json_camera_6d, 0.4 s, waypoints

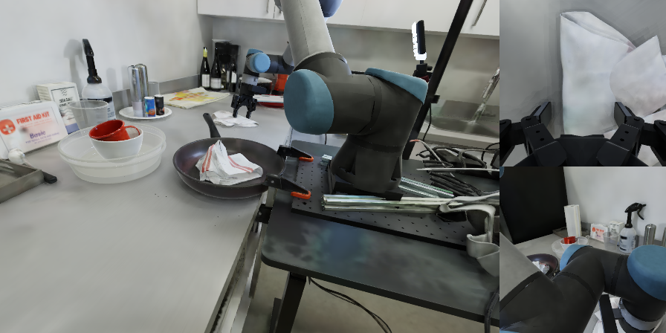R -40 -246 1187, -23 92 33, -72 6 -69, 75. Camera 351, 9 -89 -46
{"arm": {"position": [-0.040, -0.246, 1.187], "rotation": [0.652, 0.396, -0.646, -0.722, 0.064, -0.689], "gripper": 0.075}}

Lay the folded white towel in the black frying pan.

{"arm": {"position": [-0.039, -0.247, 1.188], "rotation": [0.652, 0.396, -0.647, -0.722, 0.064, -0.689], "gripper": 0.035}}
